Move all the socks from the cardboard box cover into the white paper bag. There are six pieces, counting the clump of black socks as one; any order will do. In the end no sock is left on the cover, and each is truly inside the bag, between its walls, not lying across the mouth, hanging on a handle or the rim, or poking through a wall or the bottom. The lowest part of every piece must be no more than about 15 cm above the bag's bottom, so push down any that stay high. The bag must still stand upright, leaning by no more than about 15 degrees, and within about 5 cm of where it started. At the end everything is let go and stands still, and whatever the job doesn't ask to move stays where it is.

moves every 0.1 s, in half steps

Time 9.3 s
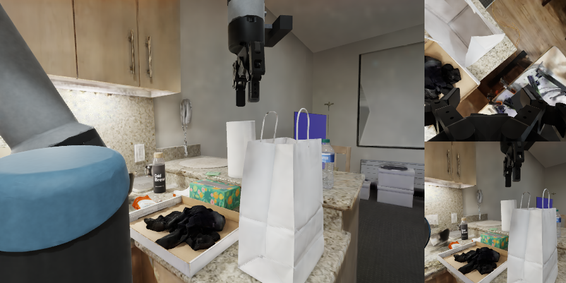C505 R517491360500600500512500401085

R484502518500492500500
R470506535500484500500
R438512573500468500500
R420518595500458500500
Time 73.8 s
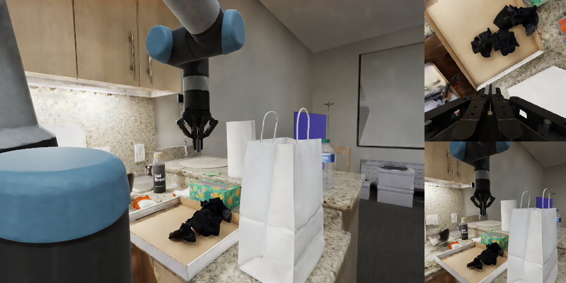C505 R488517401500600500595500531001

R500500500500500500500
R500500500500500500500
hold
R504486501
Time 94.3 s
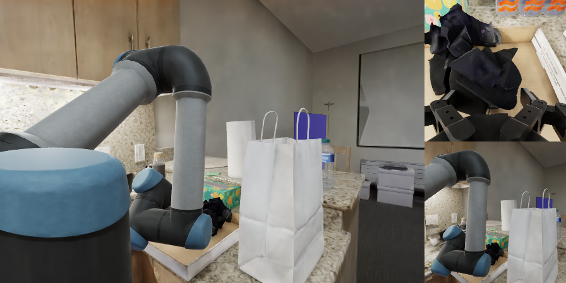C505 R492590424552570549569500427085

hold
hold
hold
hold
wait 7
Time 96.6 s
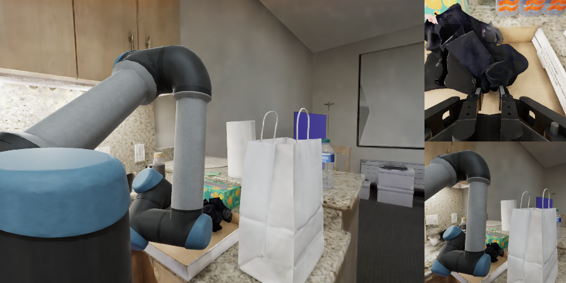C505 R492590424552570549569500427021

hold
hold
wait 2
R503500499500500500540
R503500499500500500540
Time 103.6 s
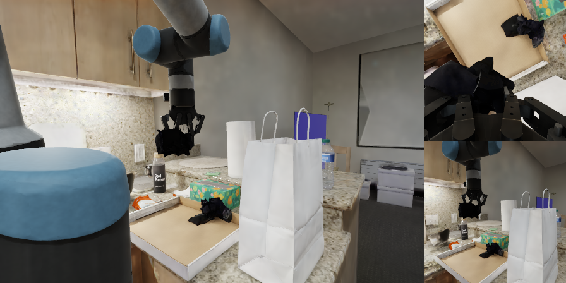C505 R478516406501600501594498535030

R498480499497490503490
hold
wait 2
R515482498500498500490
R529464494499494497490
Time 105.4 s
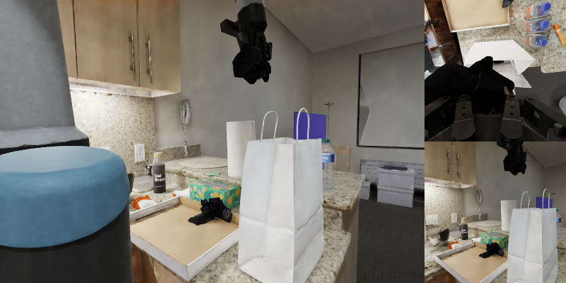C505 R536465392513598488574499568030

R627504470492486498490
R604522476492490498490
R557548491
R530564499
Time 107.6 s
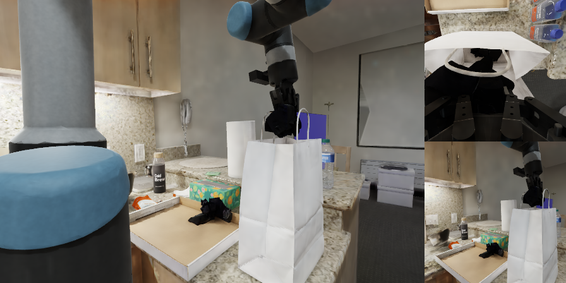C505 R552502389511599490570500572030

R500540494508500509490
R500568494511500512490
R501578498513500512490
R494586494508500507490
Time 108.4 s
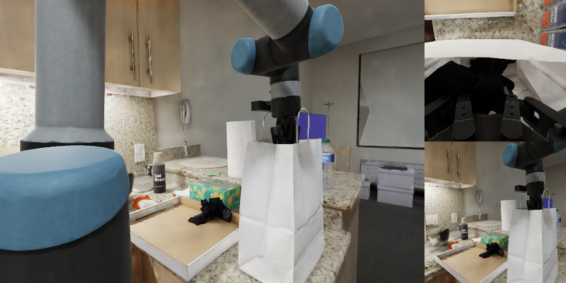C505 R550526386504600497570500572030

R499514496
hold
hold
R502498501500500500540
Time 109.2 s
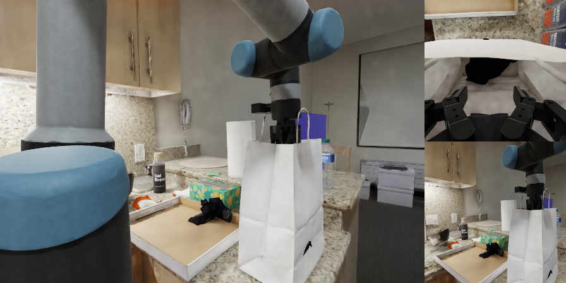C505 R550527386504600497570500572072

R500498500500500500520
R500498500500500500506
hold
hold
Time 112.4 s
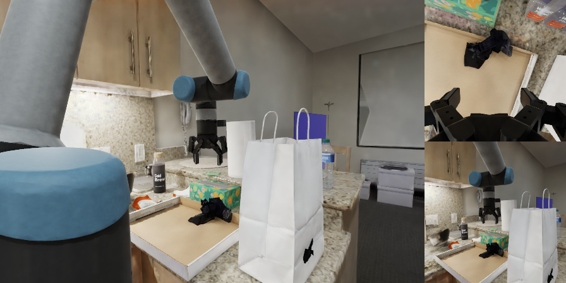C505 R494541437501600500588499453085

R439640548499554502500
R441636547499552502500
R453608536499542502500
R464582527500530500500
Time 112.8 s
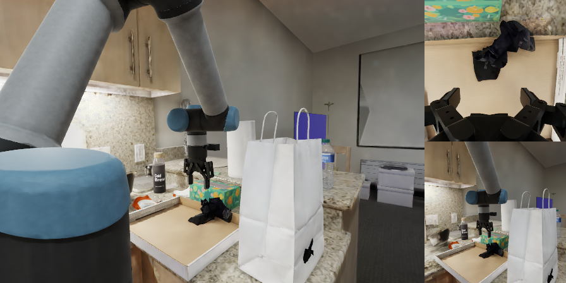C505 R485562445500600500570500429085

R482542511500514500500
R490522505
R498504499
R498504499
R498504499
R498504499
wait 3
R498524499
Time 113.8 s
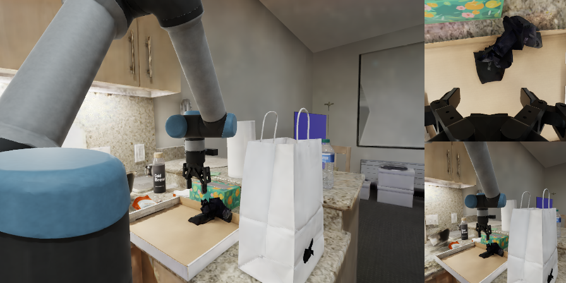C505 R483566446500600500567500426085

R500544500
R499578497
R499594497
R499600496500500500493
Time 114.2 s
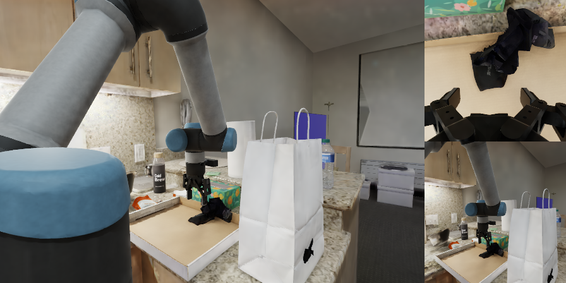C505 R483579446500600500567500426085

R499590497500500500493
R499568496500500500494
R499552496
R499538496
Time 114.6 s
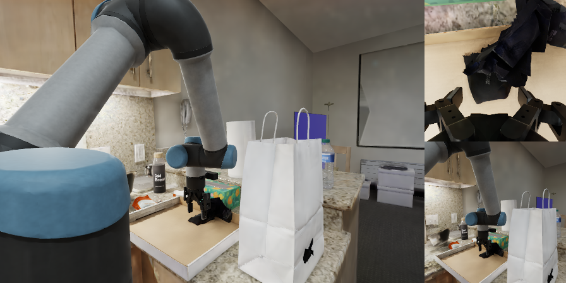C505 R483591446500600501567500426078

R499538497
R499524497
R501512498
hold
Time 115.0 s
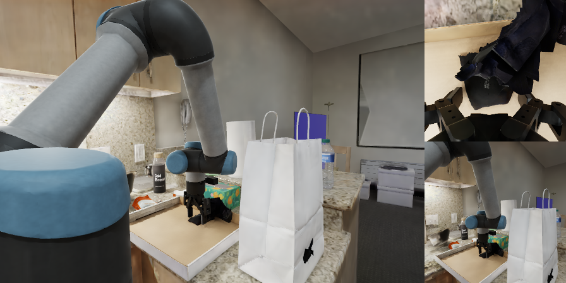C505 R483595446500600500567500426078

hold
R500500500500500500490
R501500498500500500490
R501500498500500500490
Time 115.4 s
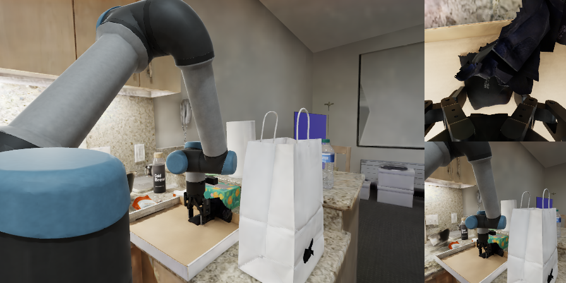C505 R483595446500600500567500426068

hold
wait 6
R500498500500500500490
R500496500500500500490
R500494500500500500481
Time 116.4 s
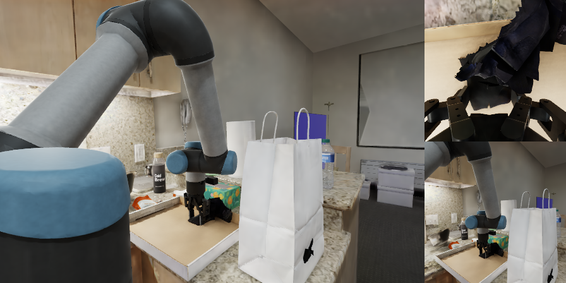C505 R483594446500600500567500426058

R500494500500500500490
R500496500500500500477
R500496500500500500486
R498498499500500500471
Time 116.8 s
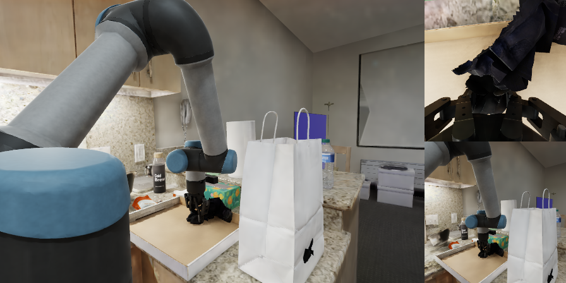C505 R483593446500600501567500426038

R497494495499500502480
R499498497499500502463
R501496498500500500463
R500500500498500499463
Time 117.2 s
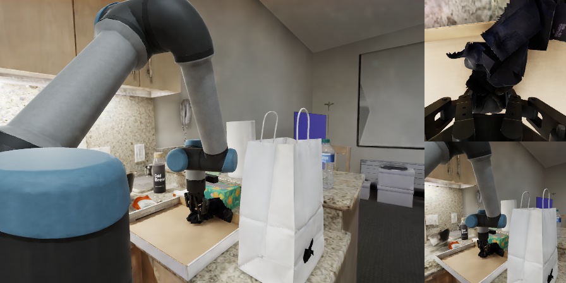C505 R483593445500600501567500426037

hold
hold
hold
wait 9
R494494494
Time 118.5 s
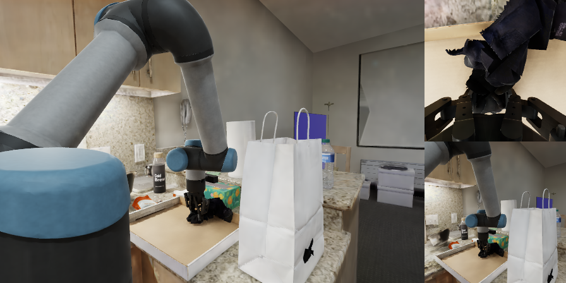C505 R483593445500600500567500426037

R489488488
R476488476
R468492469
R461496465
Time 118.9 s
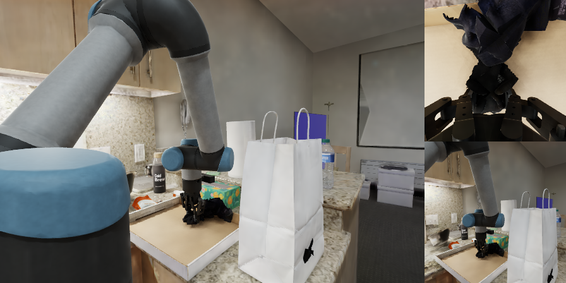C505 R478592441500600499567500426036

R465494466
R477494478
R490494491
R500496500
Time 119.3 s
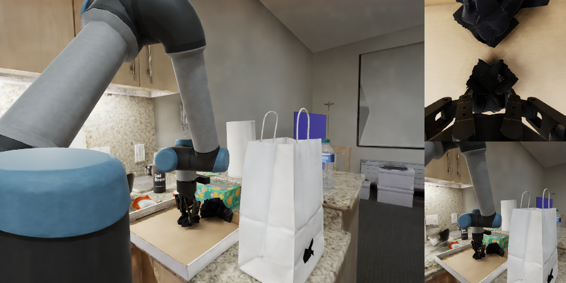C505 R475591438500600499567500426036

R500496500
R500496500
R500496500
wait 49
R500478500
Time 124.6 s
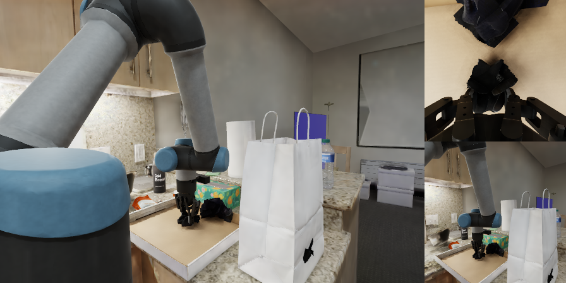C505 R475591438500600500567500426035

R500454500
R501424498500496500490
R499410496500492500490
R500384485500468500490
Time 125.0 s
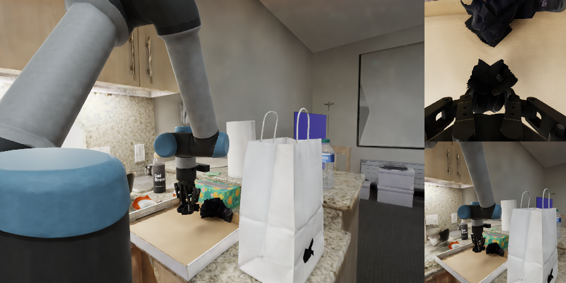C505 R475577437500600500570500429034

R499366477500446500490
R502350465500428500490
R502350461500428500490
R507352452500428500490
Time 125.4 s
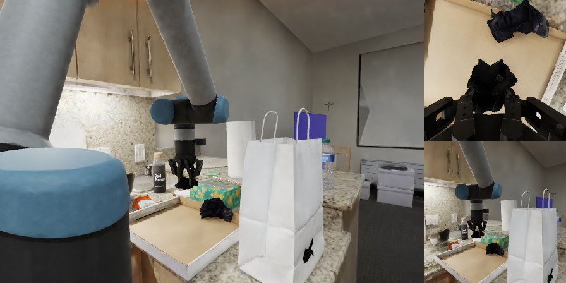C505 R475551431500600500593500463034

R508354446500428500490
R517356438500426500490
R518358434500428500490
R521364431500428500490
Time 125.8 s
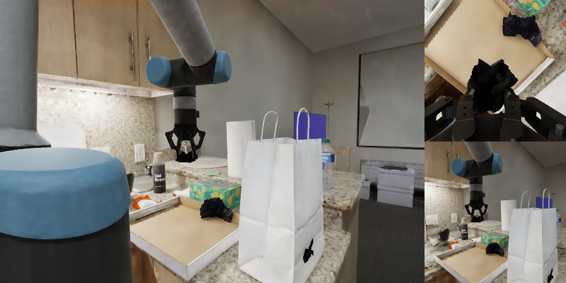C505 R478526420500600500600500508034

R522370429500432500490
R520398443500446500490
R515424459502460501490
R507464483502482501490
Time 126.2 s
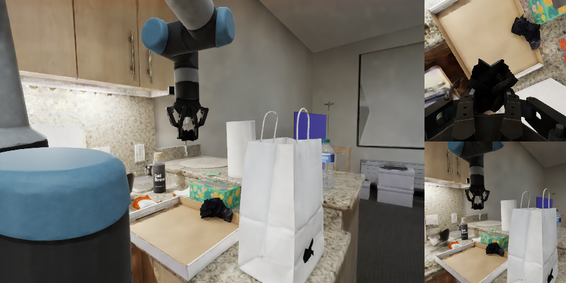C505 R481509410500600500592500539034

R504482493500492500490
hold
hold
R499500502500500500468
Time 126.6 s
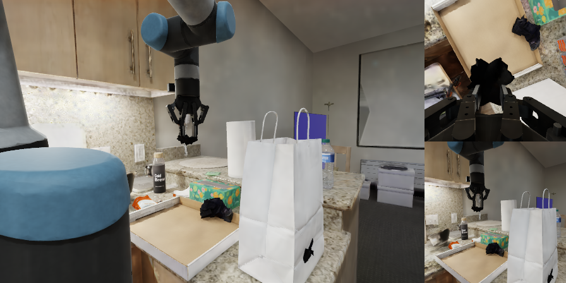C505 R481508409500600500592500540025

R499500504500500500473
R499500502500500500478
R499500502500500500478
R500500500500500500478
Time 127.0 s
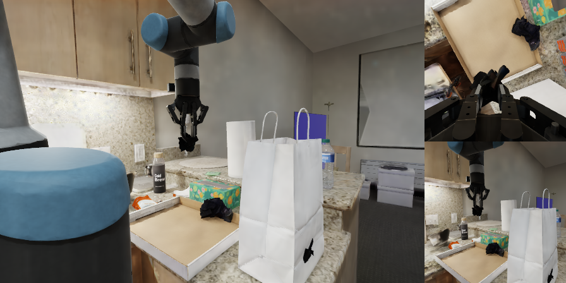C505 R481508410500600500592500540022

hold
hold
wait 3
R514484496500496500490
R526466489500494500490
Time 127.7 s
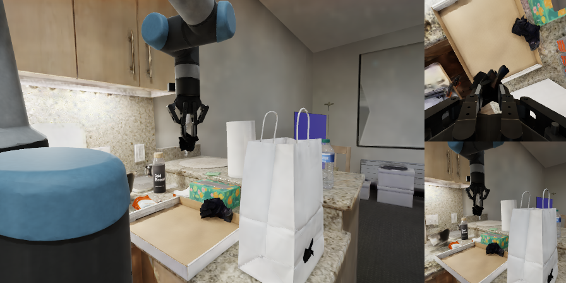C505 R482507409500600500591500541022

R555430479501488498490
R573406473499486497490
R591386470499482497490
R592384468499482497490
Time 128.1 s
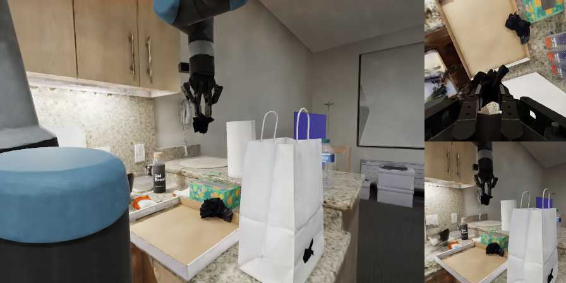C505 R493493405501600499588500548022

R595382465499482497490
R597384463499482497490
R609396460499482497490
R618412457498480499490
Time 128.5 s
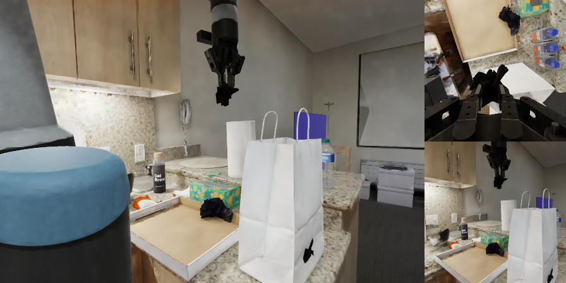C505 R513471398502600498581499559022

R630438452498480499490
R637456450496480499490
R639478449497482497490
R639486449496482499490
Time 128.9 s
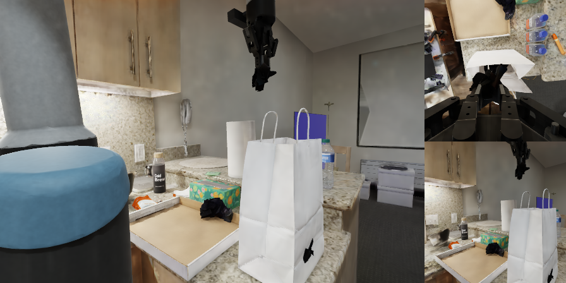C505 R537463390503600497573500569022

R609512460498488499490
R580530472500492500490
R535558490
R514568496
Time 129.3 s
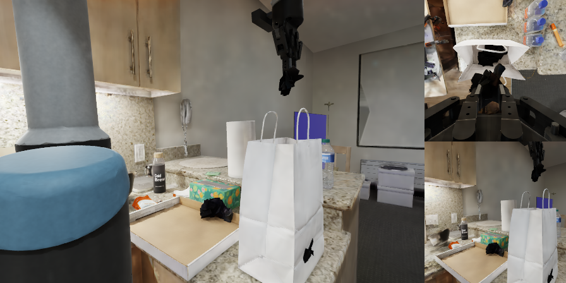C505 R550469385504600497569500572022

R497582501
R497584501
R494588505
R491588508
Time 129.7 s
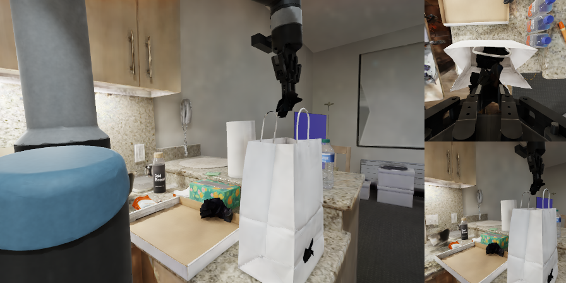C505 R550484386504600497569500572020

R492590506
R495592503500500500481
R498594499500500500481
R498594499500500500481
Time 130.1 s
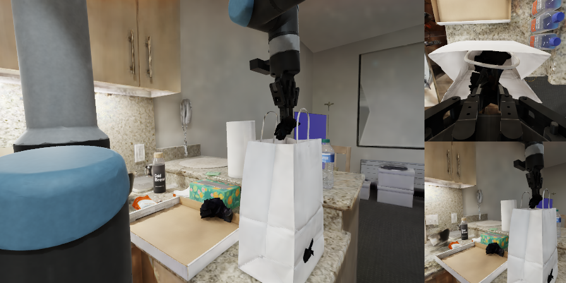C505 R549500386504600497569499572019

R501594498
R501594496
R504594495
R504594495
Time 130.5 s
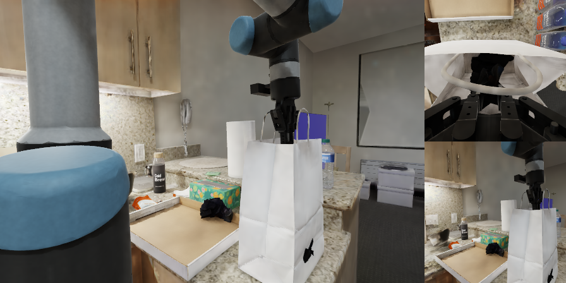C505 R549514386504600497569499572019

R502582494
R500570494
R499540496499500502540
R501522498497500501540
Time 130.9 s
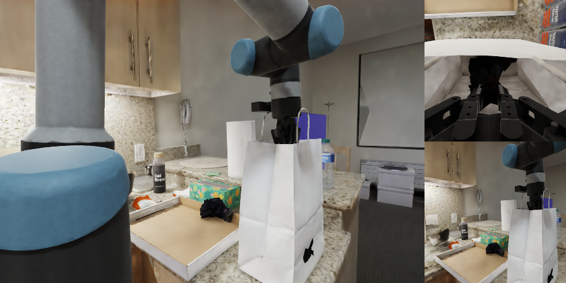C505 R550526386504600497569499572025

R498506499499500502540
R499506497500500500540
R499502497500500500540
R501502498500500500529
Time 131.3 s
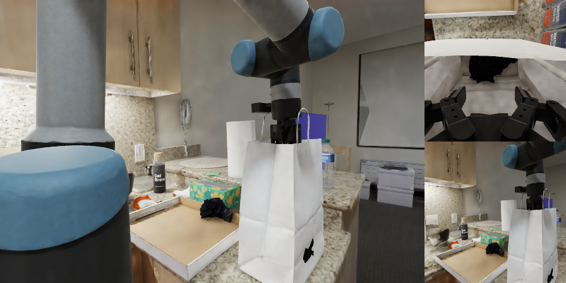C505 R550527385504600497569500572076

R500500500500500500515
hold
hold
hold
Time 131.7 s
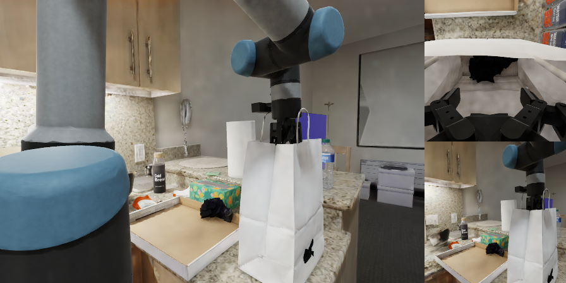C505 R550527386504600497569500572085

hold
R498478499
R497454501
R497404503
R496372505
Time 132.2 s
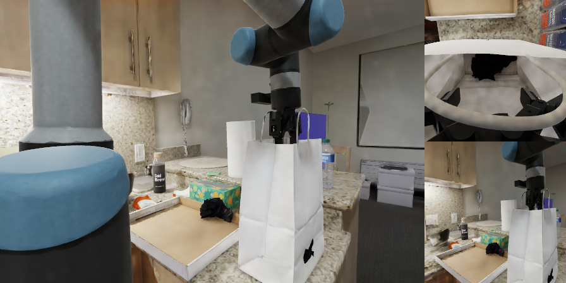C505 R549517386503600496569500572085

R496344507
R494340506
R485340516
R474344523501502498500
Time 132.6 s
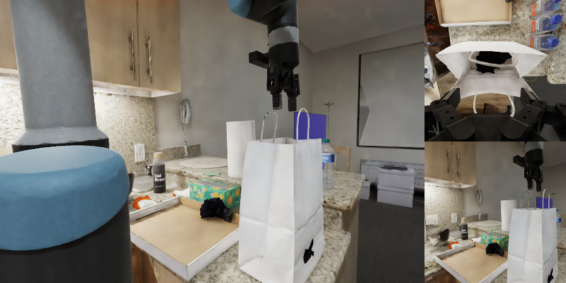C505 R547490387503600496570500572085

R438396558509524490500
R407444582515544484500
R384496604523558480500
R384508604524558482500
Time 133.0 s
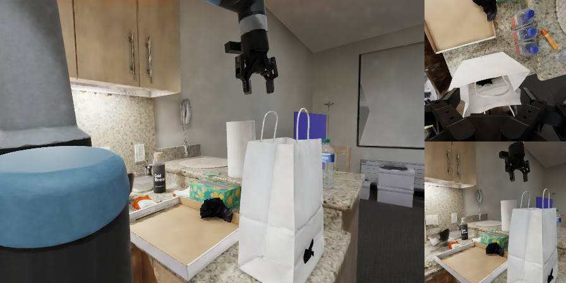C505 R532480402512599504585487551085

R390544598526558483500
R396566591528556486500
R415600578529556486500
R429616568531556489500
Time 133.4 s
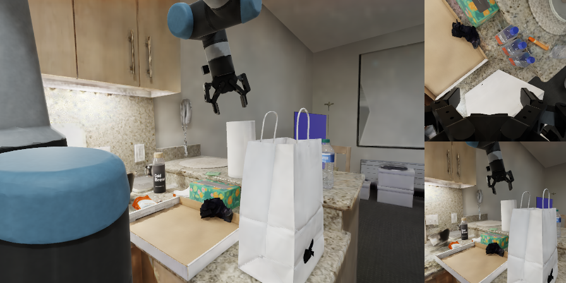C505 R514493418525596515595473515085

R440632559533556489500
R440634557534554492500
R441638555538552493500
R441638555537552495500
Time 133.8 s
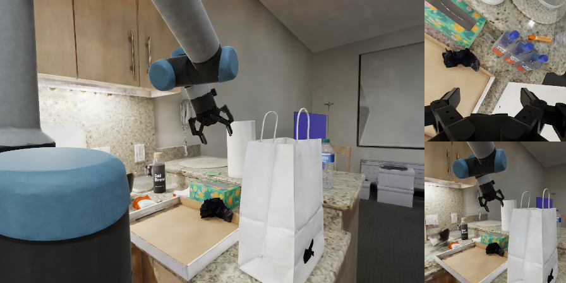C505 R504517428537590525592469476085

R443638556539552495500
R442638557540550498500
R441638555542548499500
R442638553544546501500
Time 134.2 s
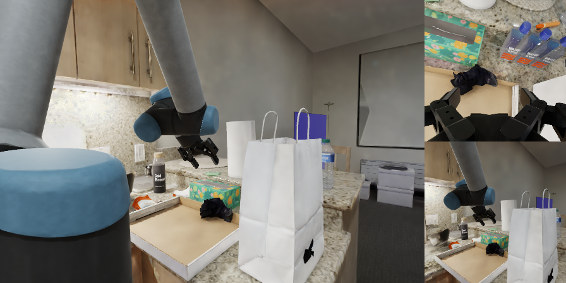C505 R494542439548581534579478442085

R444636552544546501500
R445632550543542503500
R456604541535532502500
R467576532527524502500
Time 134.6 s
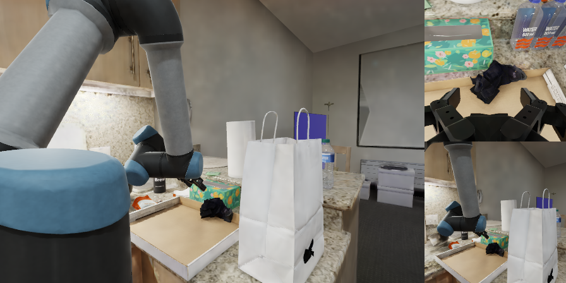C505 R485563447556572541562496422085

R485536516515512500500
R493516508506506500500
hold
hold
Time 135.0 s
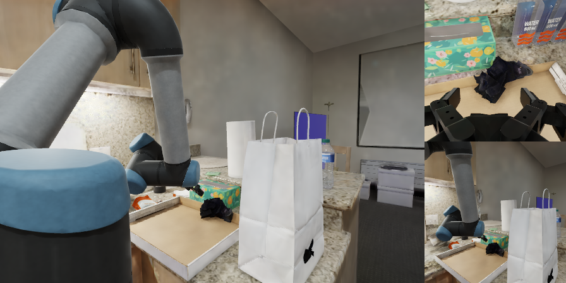C505 R483566448557571542559500419085

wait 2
R506518508
R511536512
R519564519
R525578520
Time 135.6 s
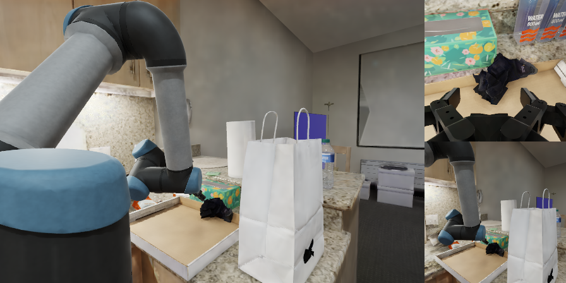C505 R486574450557571542559500419085

R526578523
R525568520
R520546517
R519536514
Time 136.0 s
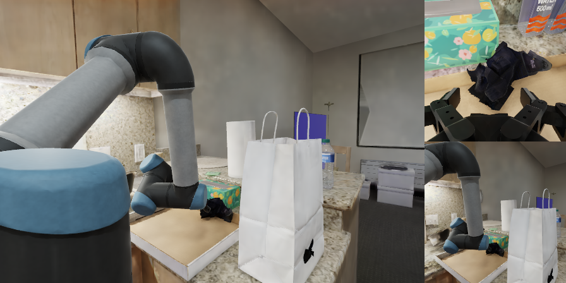C505 R490585454557571542559500419085

R519526512
R519526514
R519526514
R519524514
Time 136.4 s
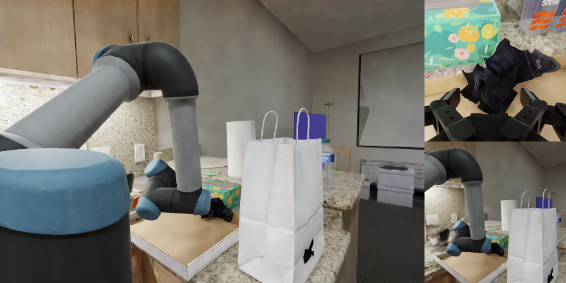C505 R493589456557571542559500419085

R512516508
R507506504
hold
hold
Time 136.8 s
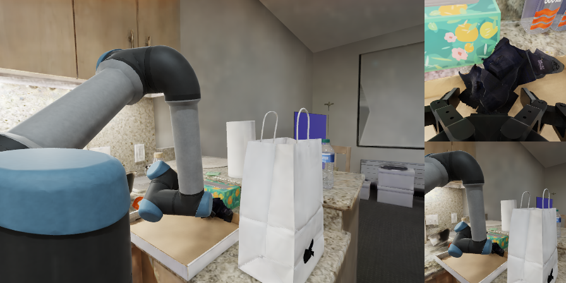C505 R494591457557571542559500419085

hold
hold
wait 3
R500500500500500500460
R500500500500500500460
